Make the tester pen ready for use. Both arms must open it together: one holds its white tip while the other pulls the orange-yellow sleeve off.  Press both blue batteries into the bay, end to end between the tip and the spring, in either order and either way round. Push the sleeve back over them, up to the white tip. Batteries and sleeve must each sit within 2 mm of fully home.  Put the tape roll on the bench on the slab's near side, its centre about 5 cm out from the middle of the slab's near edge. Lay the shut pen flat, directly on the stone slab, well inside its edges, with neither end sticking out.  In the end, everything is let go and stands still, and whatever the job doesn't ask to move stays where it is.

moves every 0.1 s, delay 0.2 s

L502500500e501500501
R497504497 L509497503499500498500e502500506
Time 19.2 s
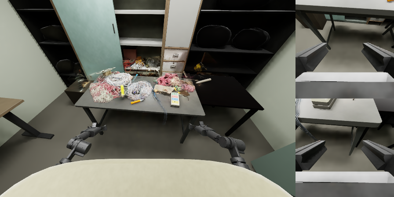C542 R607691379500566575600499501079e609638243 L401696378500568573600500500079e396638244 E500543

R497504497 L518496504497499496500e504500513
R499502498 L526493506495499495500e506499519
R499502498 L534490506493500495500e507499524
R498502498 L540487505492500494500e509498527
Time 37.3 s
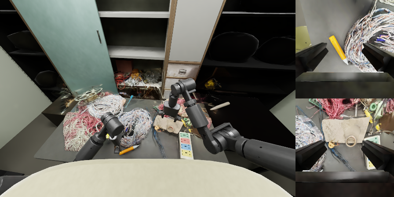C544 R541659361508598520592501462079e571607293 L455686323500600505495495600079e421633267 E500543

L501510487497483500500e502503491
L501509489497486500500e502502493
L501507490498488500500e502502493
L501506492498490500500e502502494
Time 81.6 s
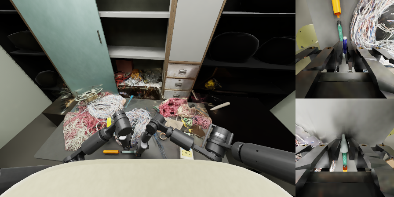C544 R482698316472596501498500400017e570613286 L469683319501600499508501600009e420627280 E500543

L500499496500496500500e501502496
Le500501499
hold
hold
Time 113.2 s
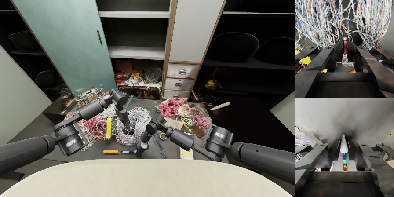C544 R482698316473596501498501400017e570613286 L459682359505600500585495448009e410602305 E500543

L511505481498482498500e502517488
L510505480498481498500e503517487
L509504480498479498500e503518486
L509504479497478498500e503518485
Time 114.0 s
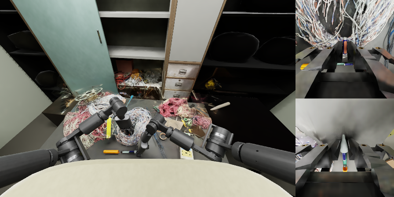C544 R482698316473596501498501400017e570613286 L467685343512599499599489511009e412617293 E500543

L504501480496475497500e502516481
L502501480496474498500e503515481
L501500481496474498500e503514481
L500499482495475498500e503514481
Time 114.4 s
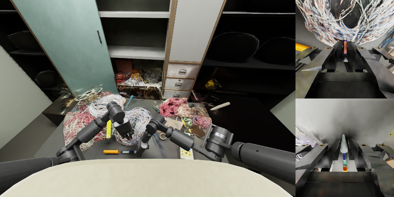C544 R482698316473596501498501400017e570613286 L468685335516599499586487549009e413623286 E500543

L499499483495475498500e503513481
L498499483496475498500e502513480
L496499483496476498500e501512480
L496499484495477498500e502510481
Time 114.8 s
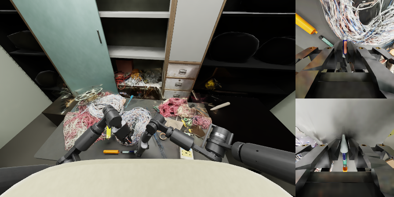C544 R482698316473596501498501400017e570613286 L468684328519598499560489579009e414629278 E500543

L496500486495478498500e502509483
L495499487496480498500e502508484
L495499488496481499500e502507485
L495500489496483499500e502506487
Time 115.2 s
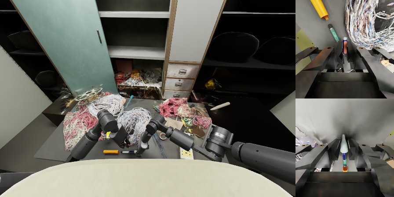C544 R482698316473596501498501400017e570613286 L466684322522598499530494595009e414632271 E500543

L495500490497486499500e501505488
L496500492497488499500e501504490
L497499493497490499500e501503493
L498499495498493500500e501502495
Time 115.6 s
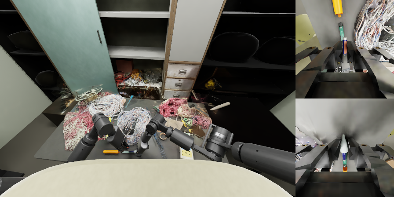C544 R482698316473596501498501400017e570613286 L464683318523597499508499600009e415635266 E500543

L499500498499496500500e501501497
Le500501498
hold
hold
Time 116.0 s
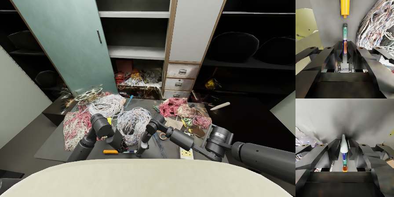C544 R482698316473596501498501400017e570613286 L464683316524597499501501600009e415635264 E500543

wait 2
L499504500
L499508500
L499508500
L499507500e483501504
L499507500e480500506
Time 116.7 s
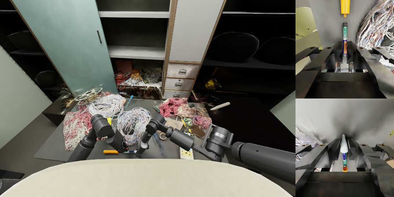C544 R482698316473596501498501400017e570613286 L464685317524597499501501600009e414636264 E500543

L498506501
L499504500
L499504500
L500504500e490500503
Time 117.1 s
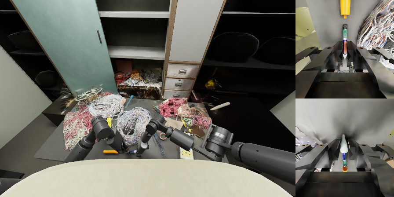C544 R482698316473596501498501400017e570613286 L463687317524597499500500600009e409636265 E500543

L500504500e489499504
L499504501
L499504500
L500503500
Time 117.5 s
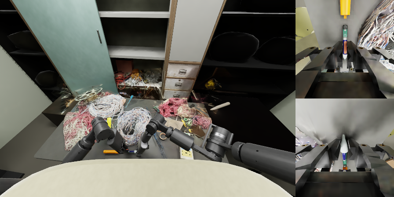C544 R482698316473596501498501400017e570613286 L463689317524597499500501600009e407636265 E500543

L500503500
L500503500
L499503500e491499503
L500504500e491499503
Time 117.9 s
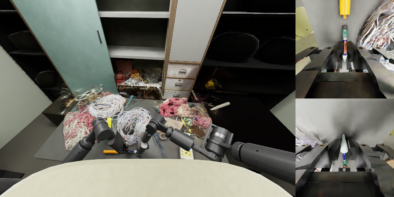C544 R482698316473596501498501400017e570613286 L463690317524597499500501600009e406636265 E500543

L499504500
L500503500
L500503500
hold
